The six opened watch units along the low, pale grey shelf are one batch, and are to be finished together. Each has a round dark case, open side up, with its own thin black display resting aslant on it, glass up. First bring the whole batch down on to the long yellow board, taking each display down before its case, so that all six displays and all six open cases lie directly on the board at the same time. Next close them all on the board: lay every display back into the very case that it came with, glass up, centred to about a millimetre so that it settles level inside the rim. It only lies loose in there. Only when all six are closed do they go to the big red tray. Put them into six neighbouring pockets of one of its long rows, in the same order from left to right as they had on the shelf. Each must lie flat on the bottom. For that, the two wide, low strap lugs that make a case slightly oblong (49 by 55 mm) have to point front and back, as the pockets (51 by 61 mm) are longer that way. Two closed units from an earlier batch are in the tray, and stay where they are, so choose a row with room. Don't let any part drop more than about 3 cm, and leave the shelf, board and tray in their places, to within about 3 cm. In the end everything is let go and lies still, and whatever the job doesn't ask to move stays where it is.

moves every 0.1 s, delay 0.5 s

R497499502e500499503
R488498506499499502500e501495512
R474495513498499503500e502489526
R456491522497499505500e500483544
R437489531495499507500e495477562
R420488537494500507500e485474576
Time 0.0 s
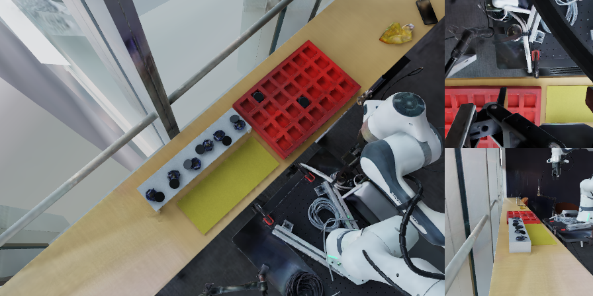C574 R612760324505600495427500432088e653699217

R406490539493500505500e471473586
R392493538493501503500e455475589
R380496534494501501500e438479586
R370499527496501499500e422485577
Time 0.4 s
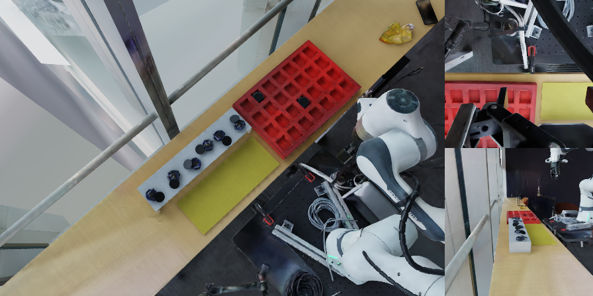C574 R603759327502600493429497430088e653696225

R364501517498501498500e410492564
R361502505501501497500e402500548
R362503493504501496500e399506530
R367502481507500497500e402512514
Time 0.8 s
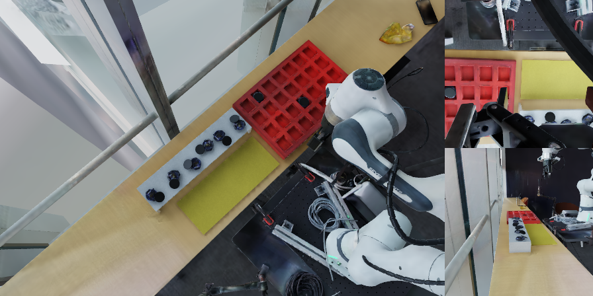C574 R574757335496599488431488428088e646691245

R375502472509499498500e409517501
R387501465509499499500e420519492
R403498462509499500500e431519484
R419494465509499501500e444518481
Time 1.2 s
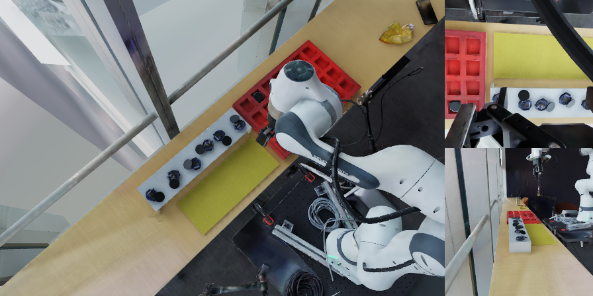C574 R535759335498599487432489427088e625689260

R442493475507500501500e459514483
R467494491505501501500e475510490
R486494504502502501500
R495493509500503501500
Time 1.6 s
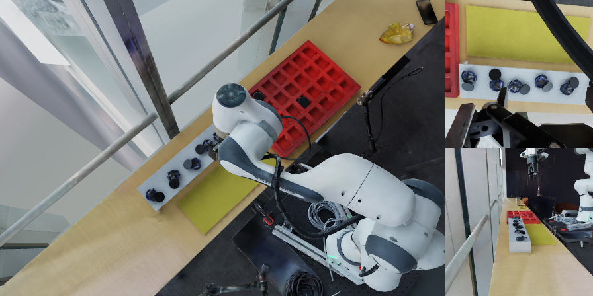C574 R502762323501600494435496424088e603692261

R498493507
R498494503
R498496501
R498497500
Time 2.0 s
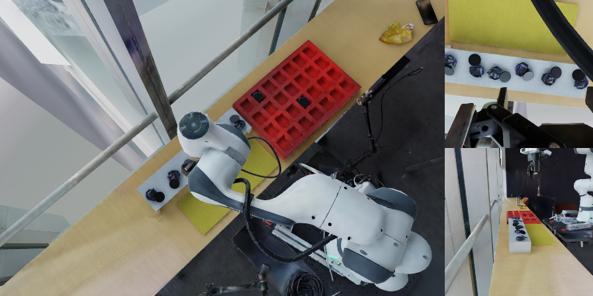C574 R488762316501600500436501423088e593695257

hold
hold
hold
hold
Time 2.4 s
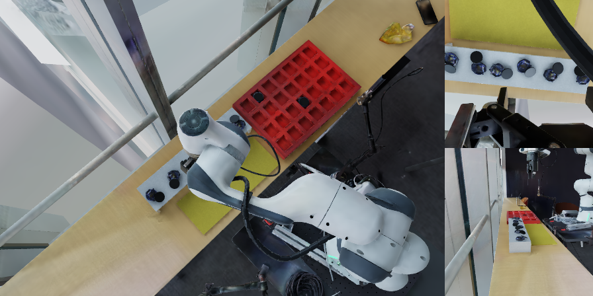C574 R488760317500600500435500424088e592695257

hold
hold
hold
R494510496500499500478
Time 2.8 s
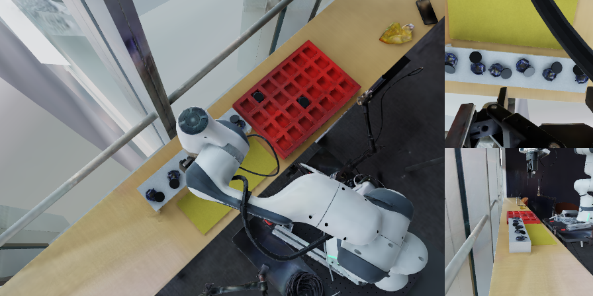C574 R487760317500600500435500424088e591696257

R488521493500499500478
R481532491500497500482
R475541490501495501491
R472544490501493501500
R472545490501492501500
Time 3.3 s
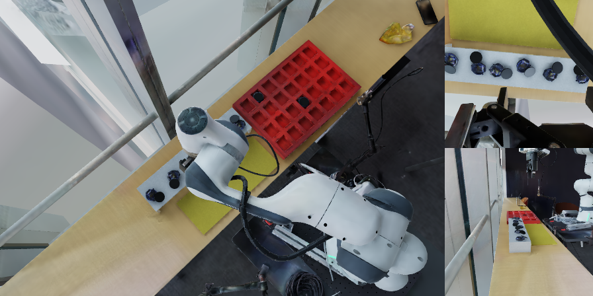C574 R487760317501600500434500425086e590696257

R472545490501491502500
R473542492501491502500
R474542492501491502500
R474542493500491502500
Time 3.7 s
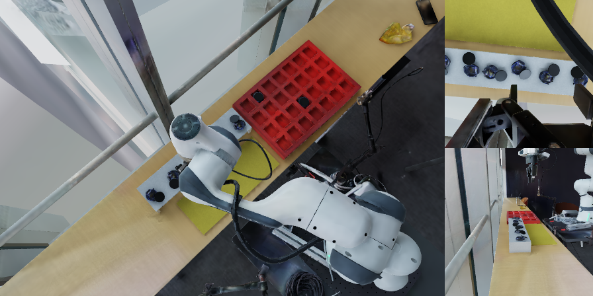C574 R482769314502600499436500423067e586699256

R474540493500491502500
R472541493500490502500
R471540493500490502500
R470539494501490502500
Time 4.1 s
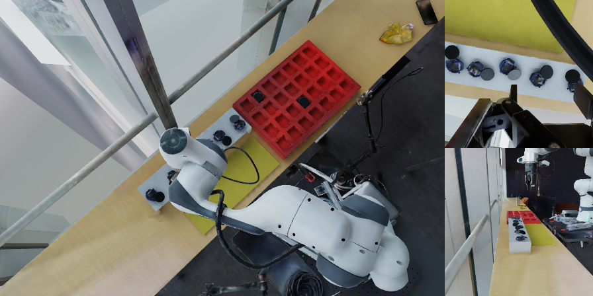C574 R474782310502600500442501418067e579703254

R469539494501490502500
R469540494501490503500
R469539494500491503500
R469540493500491502500
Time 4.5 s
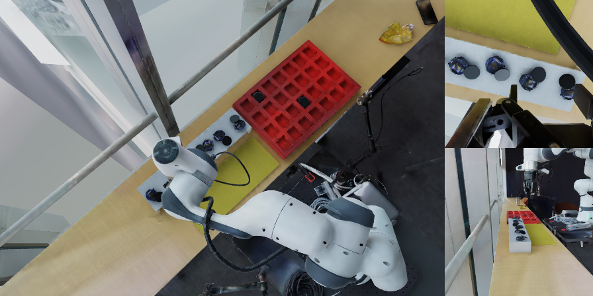C574 R468794307502600499449501414067e573708253

R468540493500491502500
R468538494500491502500
R467539494500490503500
R467539494501490503500
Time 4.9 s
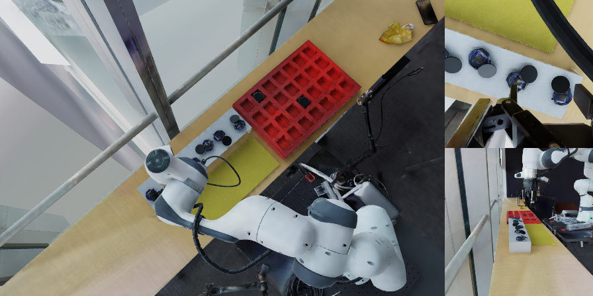C574 R461806304502600500456501410067e566715253

R467539494501491503500
R469538494500492503500
R471535495500493503500
R474530497500494503500
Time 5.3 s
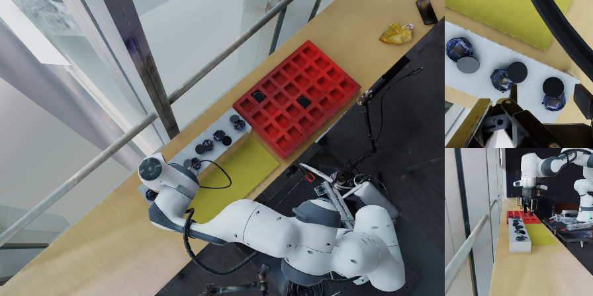C574 R454818300503600499464500407067e560723253

R476524498500495503500
R479518499500496503500
R483515500500497503500
R487512501499498503500
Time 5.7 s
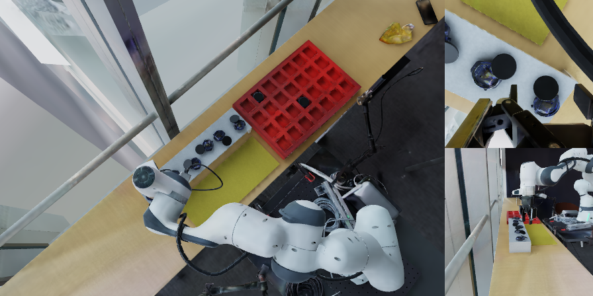C574 R447830297503600500471501404067e554732254

R489510501499499503500
R491509501499499503500
R491509501499499503500
R491509501499499503500
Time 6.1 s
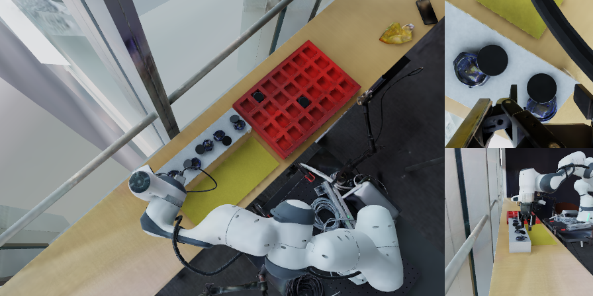C574 R443837296503600501474501403067e551739255

R491508501499499503500
R492505501500499503500
R492502501500499503500
R493500501500499503500
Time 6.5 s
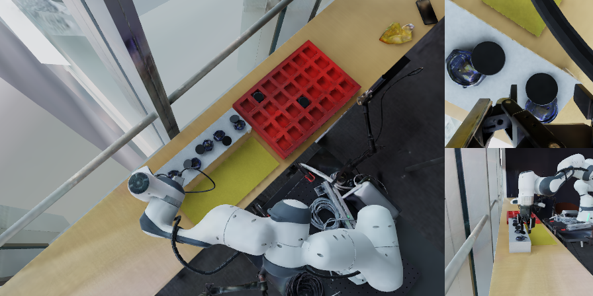C574 R442840296503600500474501403067e550743256

R493499501499499503500
R494499501499499503500
R494499502499499503500
R495499502
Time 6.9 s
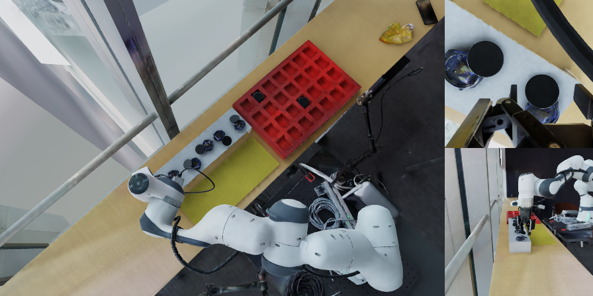C574 R442842296503600500474501403067e549744256

R497499501
hold
hold
hold
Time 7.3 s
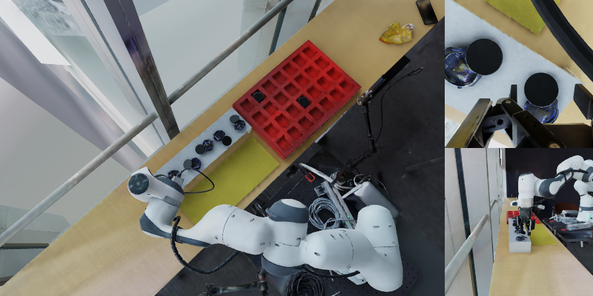C574 R441842296502600500475501403067e549745256

hold
hold
R502499500
R502499500
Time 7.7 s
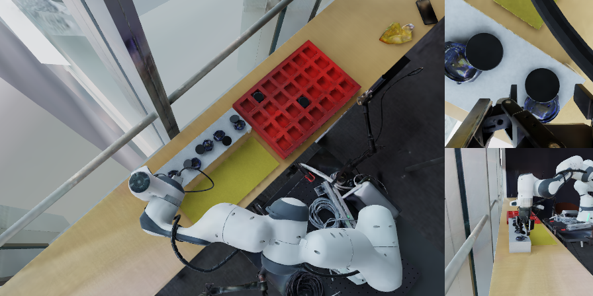C574 R440842297500600500475500403067e549745257

R502499500
R502499500
R501500501501493500500
R501500502501487500500
R500506502501488500500
R500511502500492500500
R500514503500496499500
R500517504
R500516504
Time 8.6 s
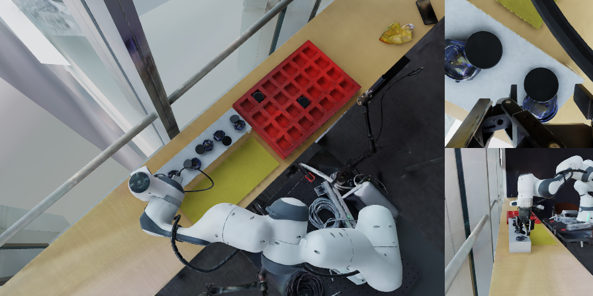C574 R439842296500600500480500402067e549745257

R499514504
R498511503
R497508503
R497507503
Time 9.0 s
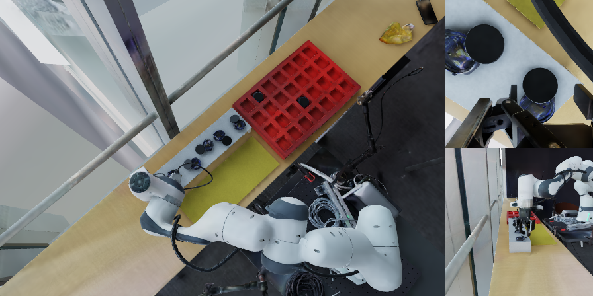C574 R440844296500600498487499401067e549745258

R497506503
R497506504
R497506504
R497506504502500500460
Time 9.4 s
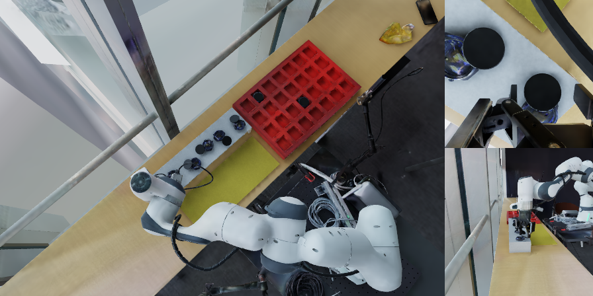C574 R440847296501600498487499401067e549746258

R498505503502500500460
R498504502501500500460
R498502501501501500460
R499500501500501500460
R500500501500501500460
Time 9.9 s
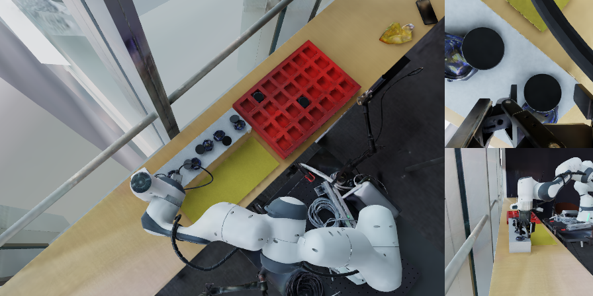C574 R440847296501600499487499401064e549747258

R501500500500501500460
R501500500500501500460
hold
hold
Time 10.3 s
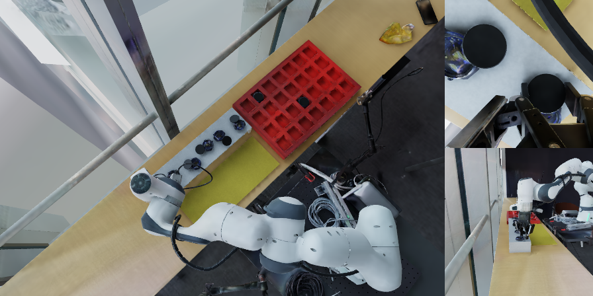C574 R439848297500600500488500401044e548748258

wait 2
R502487499
R502474499
R513467497500503500490
R524461495500505500490
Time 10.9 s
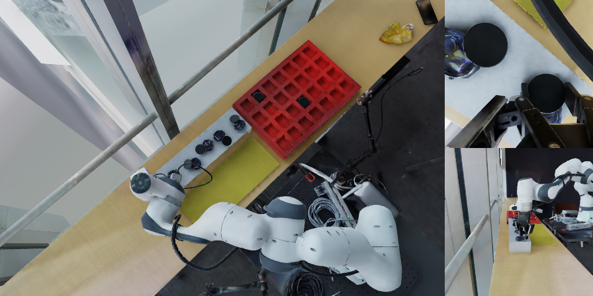C574 R439848297500600500487500401044e548748258

R539467493499506499490
R550475490499507498490
R560484488499507498490
R565491487499508498490
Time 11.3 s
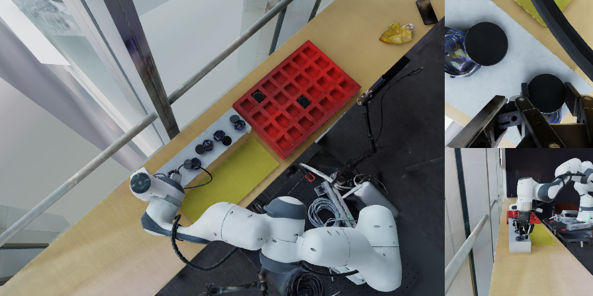C574 R438846298499600500487500401044e549746258

R567494486499508499490
R567499486499508499490
R566503486499508499490
R555514488499508500490
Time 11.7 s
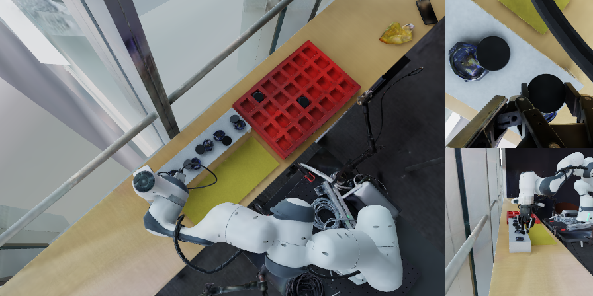C574 R445839297499600500481500402044e553735255

R544524490499508500490
R530531493499507500490
R519533494498507501490
R510530495498507501490
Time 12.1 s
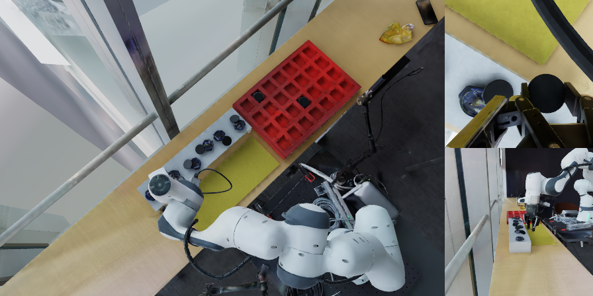C574 R460840295500600501473501404044e558725250

R505527497499506501490
R503522498499505501490
R501518499499504501490
R500514499498503502490
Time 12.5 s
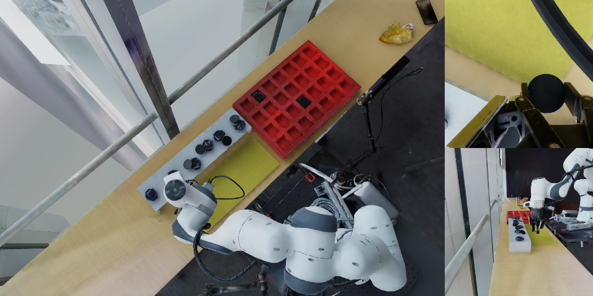C574 R469849293501600501468502405044e560722248

R499511500498502502490
R499510500498502502490
R499509501
R498509500
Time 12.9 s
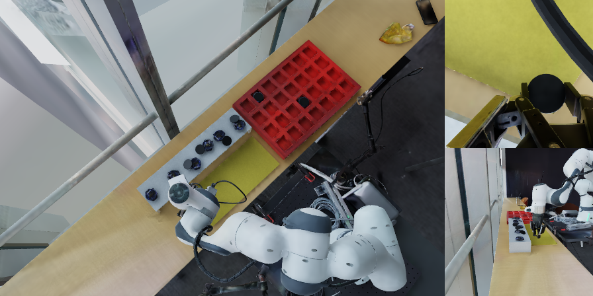C574 R471857292502600502464502407044e558725247

R498508500
R497506500
R497503500
R497501500
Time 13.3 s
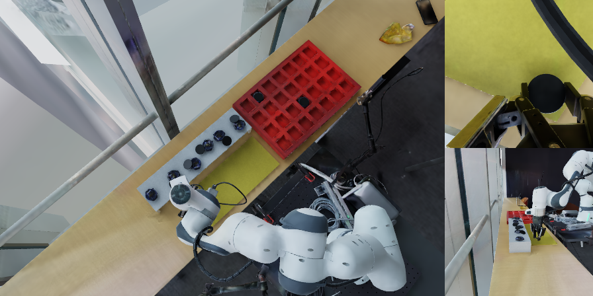C574 R471861292501600502463502407044e557727248

R497500500
R497499501
R497499501
R498499501
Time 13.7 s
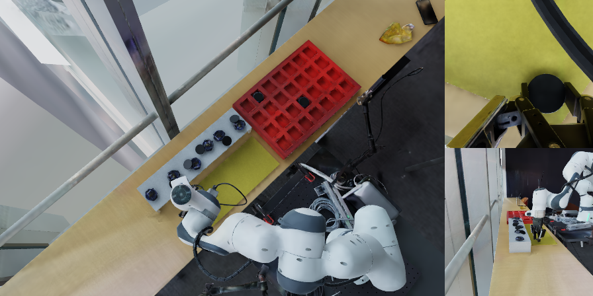C574 R471863292501600502463502407044e556728248

hold
hold
hold
hold
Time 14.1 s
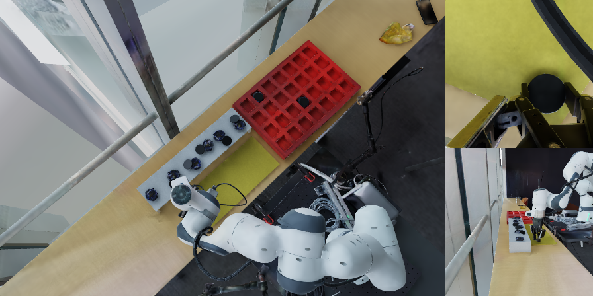C574 R471863292501600501461501408044e556728248

R500501500
R500502500
R500502500500500500523
R500501500500500500523
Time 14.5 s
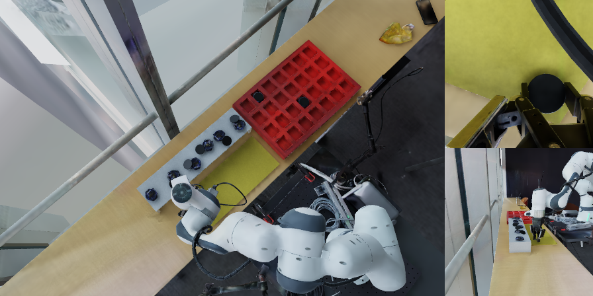C574 R470863292500600500462500408044e556728248

R500500500500500500523
R500500500500500500515
R500500500500500500507
hold
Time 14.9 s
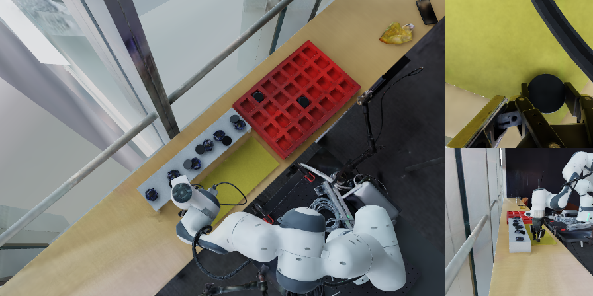C574 R470863292500600500462500407044e556728248

hold
hold
hold
hold
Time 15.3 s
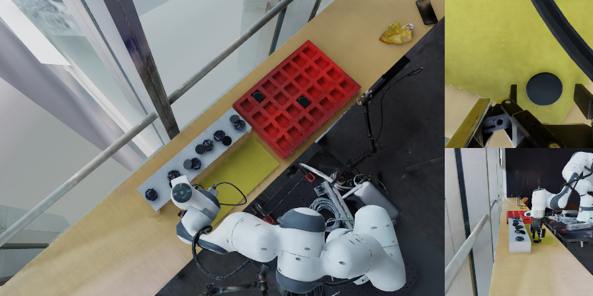C574 R470863292500600500462500407067e556728248

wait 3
R500499500
R500487500
R500474500
R501460500500504500500
R504449500501507500500
R504437499501511499500
R503429497501514499500
R494441497501515499500
R485455499501515498500
R475473503501514498500
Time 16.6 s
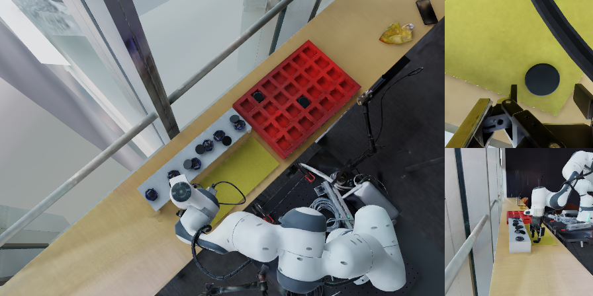C574 R468857293497600500461499408067e558726248

R468486507502513497500
R461496510503513497500
R456502513504513497500
R454505513504513498500
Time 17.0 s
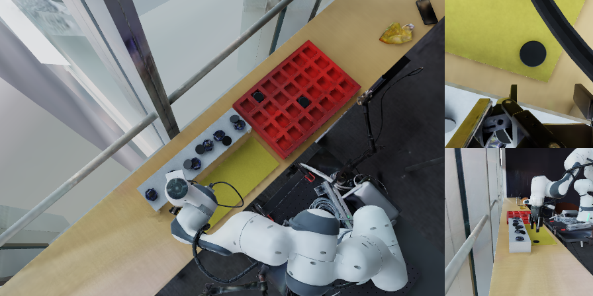C574 R463840293495600500451497413067e561721247

R454506512504513498500
R457507510503512498500
R467505507502509498500
R471507505501508498500
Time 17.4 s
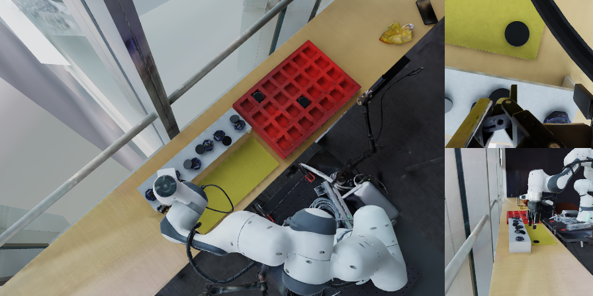C574 R453835294494600500441497419067e558725248

R475507503501507499500
R477507502501507499500
R483506500501506499500
R488507499500505498500
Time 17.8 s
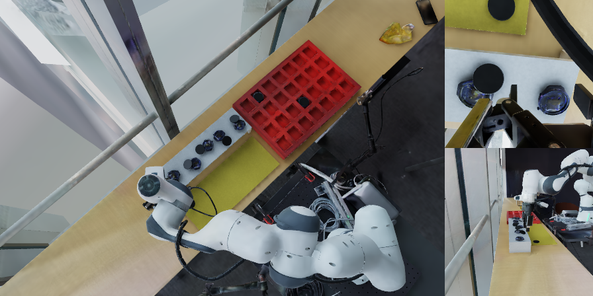C574 R441837297494600504434499425067e552736251

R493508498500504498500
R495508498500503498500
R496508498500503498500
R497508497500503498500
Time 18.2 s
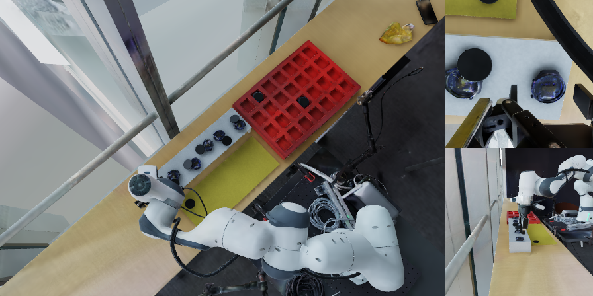C574 R435839299494600505431499427067e549745254

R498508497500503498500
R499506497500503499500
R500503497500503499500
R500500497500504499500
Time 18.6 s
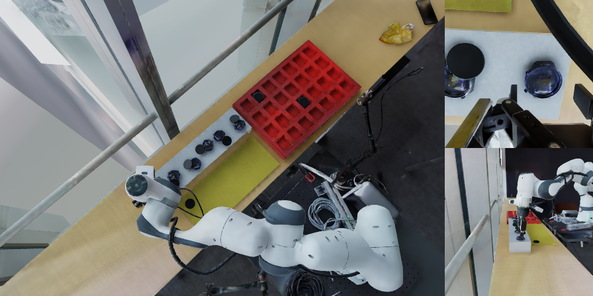C574 R433842299494600505431499427067e548750256

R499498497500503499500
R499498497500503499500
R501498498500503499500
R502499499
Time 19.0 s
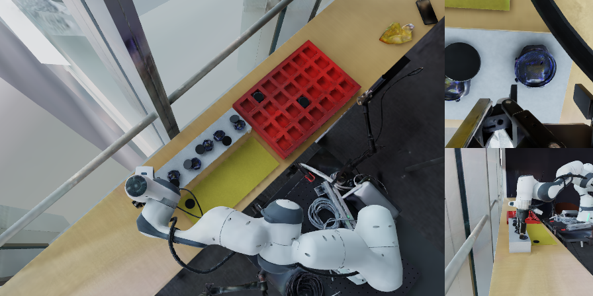C574 R432845299494600505431500427066e547753257

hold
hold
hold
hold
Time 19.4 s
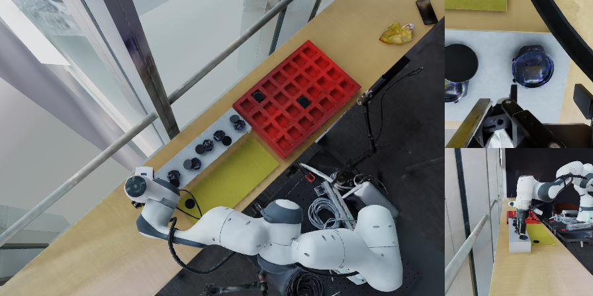C574 R431844298494600505430499429066e547754257

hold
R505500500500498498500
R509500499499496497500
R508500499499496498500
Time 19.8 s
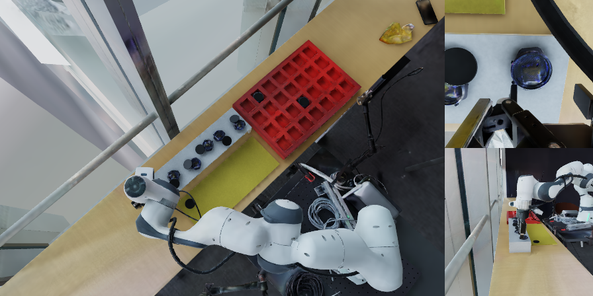C574 R432844298495600504429499430066e547754257

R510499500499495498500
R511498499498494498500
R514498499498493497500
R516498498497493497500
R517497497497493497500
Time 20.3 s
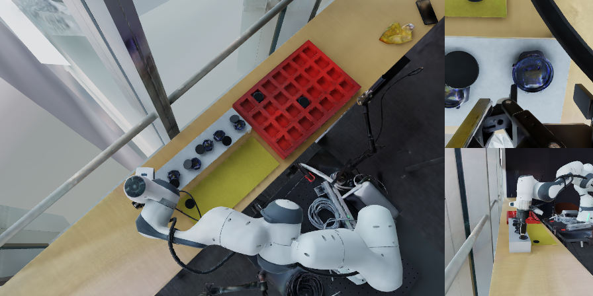C574 R433845298496600504429500430066e547754257

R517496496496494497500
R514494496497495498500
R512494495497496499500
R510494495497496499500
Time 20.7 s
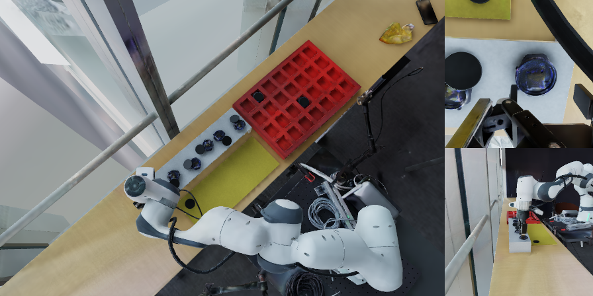C574 R434845298498600503431501427066e547753257

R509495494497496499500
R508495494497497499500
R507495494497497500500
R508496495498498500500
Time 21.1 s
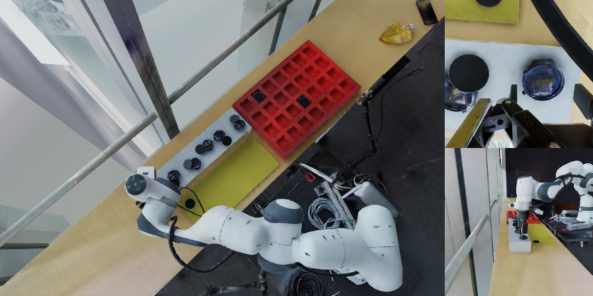C574 R436846298500600502433502426066e547753257

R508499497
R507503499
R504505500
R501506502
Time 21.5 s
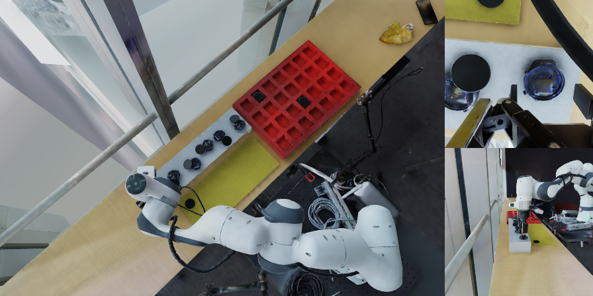C574 R436844298500600501434501425066e548751257

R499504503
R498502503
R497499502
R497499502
